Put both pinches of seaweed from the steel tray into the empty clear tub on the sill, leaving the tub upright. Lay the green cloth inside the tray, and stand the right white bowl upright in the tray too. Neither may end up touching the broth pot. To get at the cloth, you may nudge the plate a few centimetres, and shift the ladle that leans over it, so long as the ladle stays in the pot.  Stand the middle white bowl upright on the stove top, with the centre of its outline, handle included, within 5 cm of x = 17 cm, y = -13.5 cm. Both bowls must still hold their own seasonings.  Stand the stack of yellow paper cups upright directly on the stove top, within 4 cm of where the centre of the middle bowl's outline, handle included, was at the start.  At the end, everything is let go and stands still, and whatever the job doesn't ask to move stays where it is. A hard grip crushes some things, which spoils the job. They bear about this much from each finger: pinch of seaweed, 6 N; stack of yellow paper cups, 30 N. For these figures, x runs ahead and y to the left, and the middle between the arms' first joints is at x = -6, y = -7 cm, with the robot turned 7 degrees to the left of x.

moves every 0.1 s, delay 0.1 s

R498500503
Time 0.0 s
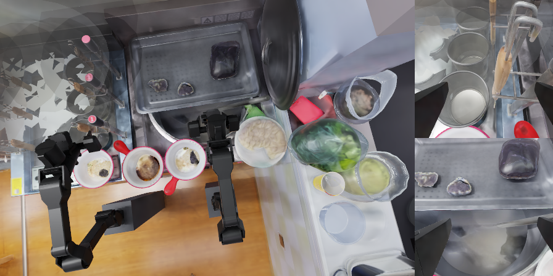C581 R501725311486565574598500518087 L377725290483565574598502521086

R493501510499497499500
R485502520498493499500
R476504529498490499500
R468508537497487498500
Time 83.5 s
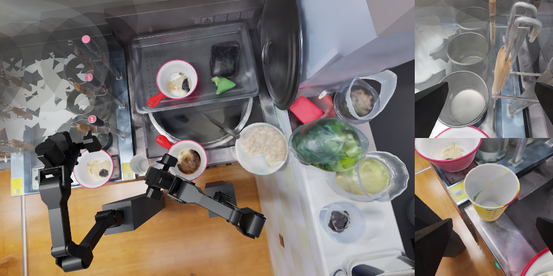C581 R441754255433569528539500592085 L377725290483565574598501521086

hold
hold
hold
hold
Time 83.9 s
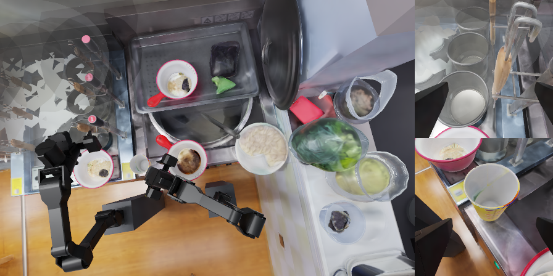C581 R441754255433569528539500592085 L377725290483565574598501521086

done
